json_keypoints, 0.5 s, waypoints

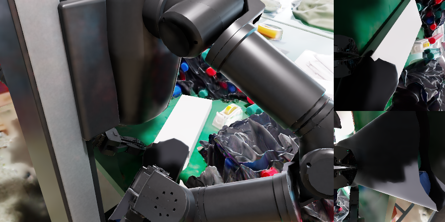R 6 -82 50, 49 56 -67, -41 82 39, 0. L 102 56 20, 79 -32 -53, -38 -93 0, 1. Camera -402 -561 716, 57 59 -57, 72 -70 0
{"right": {"points": [-52.5, -149.0, 130.8, 10.0, -90.0, 46.5, 1.8, -73.6, 54.3]}, "left": {"points": [7.6, 94.4, 83.7, 97.9, 46.4, 19.9, 105.9, 66.1, 20.0]}}

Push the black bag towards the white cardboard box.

{"right": {"points": [-52.0, -150.0, 120.9, 10.6, -91.7, 36.2, 2.3, -75.1, 43.9]}, "left": {"points": [7.6, 94.4, 83.6, 98.1, 47.0, 19.9, 105.6, 65.5, 19.9]}}
